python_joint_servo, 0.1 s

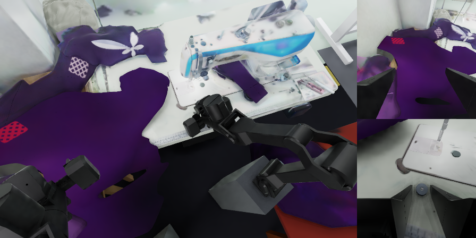R joints 5 86 25 15 6 7, 341 -219 15, 70 -5 -71, -7 -100 0, 30. L joints 0 69 73 -43 0 0, 351 229 277, 77 -1 -63, -1 -100 0, 86. Camera 135 42 755, 29 -23 -93, -62 -79 0
right.servo_j([0.089, 1.499, 0.443, 0.259, 0.113, 0.113])
right.gripper.move(0.030)
left.servo_j([0.001, 1.208, 1.275, -0.756, 0.008, 0.003])
left.gripper.move(0.086)

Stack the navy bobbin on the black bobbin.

right.servo_j([0.089, 1.499, 0.443, 0.260, 0.113, 0.113])
